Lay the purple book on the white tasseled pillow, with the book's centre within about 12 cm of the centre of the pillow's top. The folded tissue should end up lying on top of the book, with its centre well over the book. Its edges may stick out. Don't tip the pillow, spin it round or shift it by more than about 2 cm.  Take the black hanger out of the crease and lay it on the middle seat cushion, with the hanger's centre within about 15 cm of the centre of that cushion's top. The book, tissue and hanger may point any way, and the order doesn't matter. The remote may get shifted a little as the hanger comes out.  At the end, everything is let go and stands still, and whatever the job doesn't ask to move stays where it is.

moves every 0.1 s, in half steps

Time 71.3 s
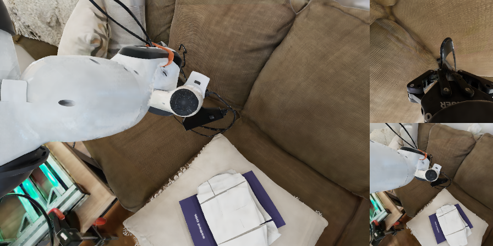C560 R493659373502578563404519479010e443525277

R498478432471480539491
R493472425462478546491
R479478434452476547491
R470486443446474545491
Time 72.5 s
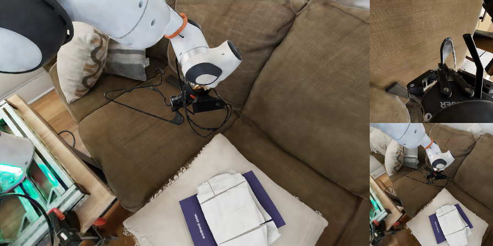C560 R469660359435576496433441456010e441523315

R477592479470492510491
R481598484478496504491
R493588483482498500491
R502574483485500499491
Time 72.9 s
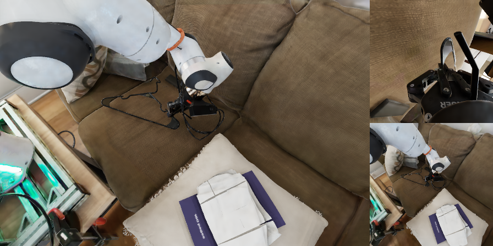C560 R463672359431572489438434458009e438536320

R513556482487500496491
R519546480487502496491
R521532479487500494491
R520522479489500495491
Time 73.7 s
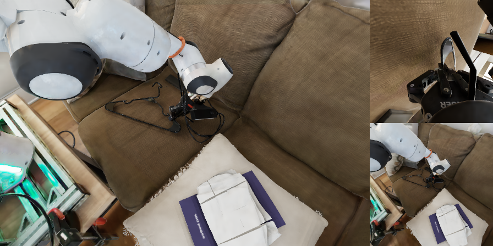C560 R464678358432572487437434459009e436544322

R507510490493502496491
R504506496
R504504496
R504502497
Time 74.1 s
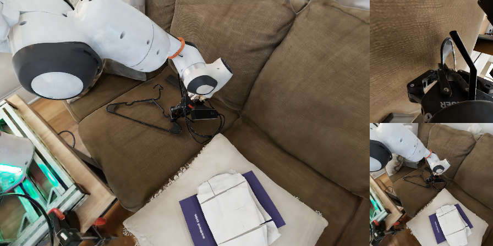C560 R464678357433572485436433461009e436545322

hold
hold
hold
R502500501500500500517
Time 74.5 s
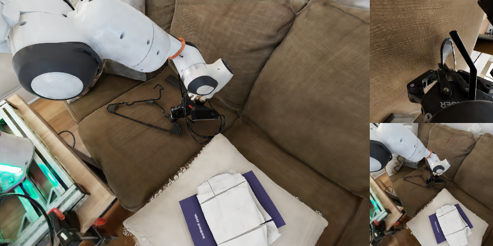C560 R465678357433572486436433462009e436545322

R502500501500500500517
R502498501500500500517
R501498503500500500509
R507488504
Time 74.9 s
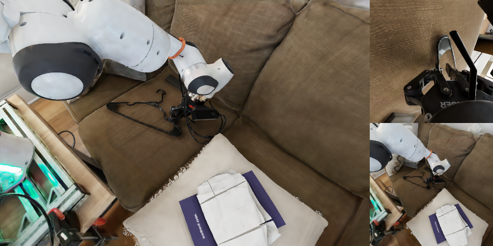C560 R465678357433573486436433462027e436545322

R513480504
R524460505
R529444505
R530414506
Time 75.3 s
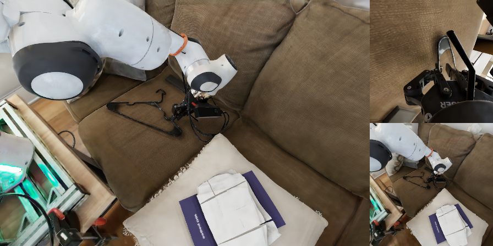C560 R469675358434574486435434462027e436544322

R528388507
R522362504
R513346500
R503354495
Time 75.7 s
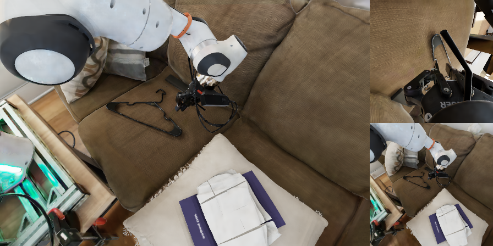C560 R476659360435574486434435462027e437535323

R492366489499500506500e508372493
R483400485499500506500e504396493
R478426482499500506500
R474454480499498506500
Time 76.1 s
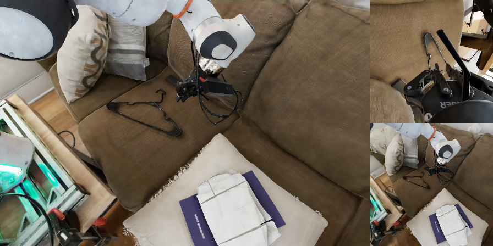C560 R478646361434574487434435462027e438524323

R474472480499498506500
R475480483499498506500
R479482485
R482480487
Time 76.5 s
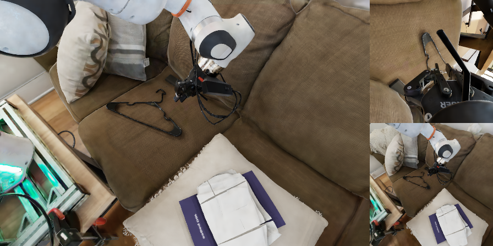C560 R477645360434574486435434463027e438522322

R484480487
R486482488
R485486490
R488494492
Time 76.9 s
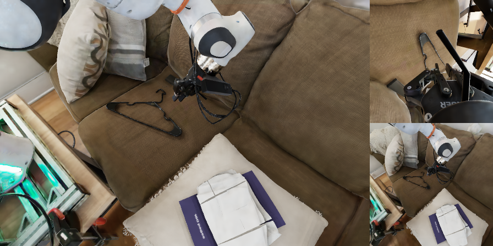C560 R476643360433573486435433463027e438520322

R492500494
R496504498
R499504502
R503504504
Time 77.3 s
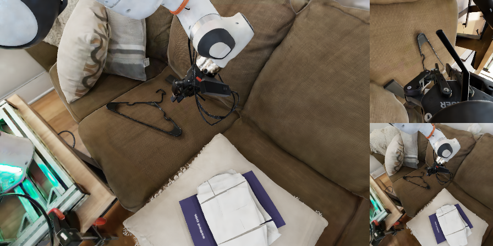C560 R474642358432572485437432462027e438519322

R504504504
R504504504
R504504504
R504504504
R504504504
R504504504
R504502504
R503502504
R504502502
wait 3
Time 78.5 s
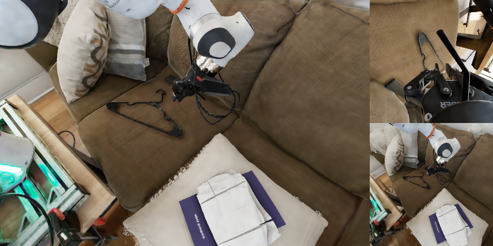C560 R475642359432572486436433462027e438519322

hold
hold
hold
hold
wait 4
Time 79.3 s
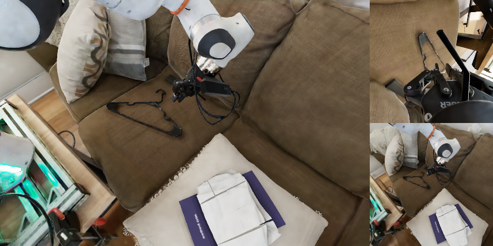C560 R475643359433572486436433462027e438519322

hold
hold
hold
hold
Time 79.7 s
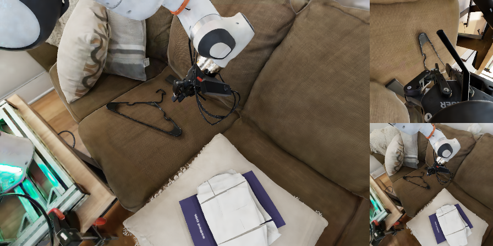C560 R475643359433573486436433462027e438519322

hold
hold
hold
hold
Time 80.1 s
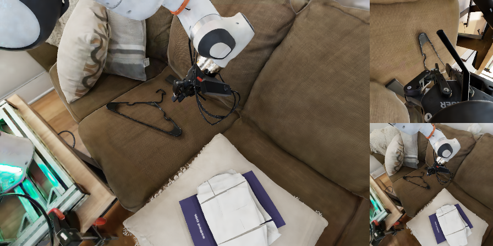C560 R475643359433573486436433462027e438519322

done
